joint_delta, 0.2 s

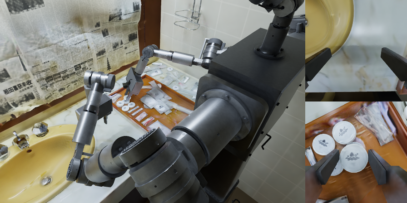R joints 162 -99 -127 -23 49 71 -41, 649 -17 46, 21 38 -90, 88 -48 0, 42. L joints -125 -83 137 -101 -28 114 -55, 512 266 113, 12 -1 -99, 1 -100 1, 77. Camera -133 549 864, 53 -52 -67, -71 -71 0

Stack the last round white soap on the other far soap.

R509493501518502496496489 L500500500500500500500499
